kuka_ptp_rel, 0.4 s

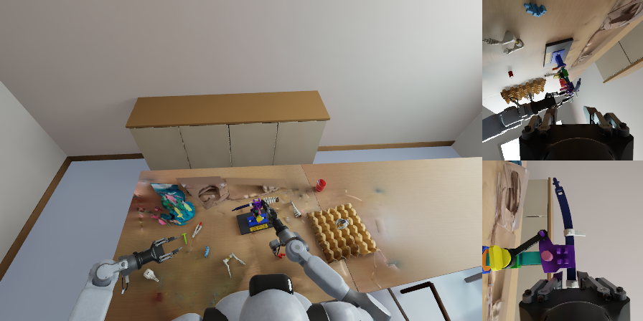R joints -50 51 -11 108 -53 -16 -1, 580 -64 214, 90 44 3, -2 -1 100, 23. L joints -29 24 76 -107 123 26 -59, 349 327 295, 50 -80 -33, 85 39 34, 43. Camera -54 53 1290, 66 -1 -75, -4 -100 -2

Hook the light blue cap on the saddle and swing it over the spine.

R: PTP_REL {A1 -3.51, A2 -2.94, A3 0.90, A4 3.14, A5 0.49, A6 -0.69, A7 1.55}
R: GRIP(23.9)
L: PTP_REL {A1 1.85, A2 2.29, A3 0.82, A4 -5.35, A5 3.28, A6 -6.99, A7 7.40}
L: GRIP(31.0)
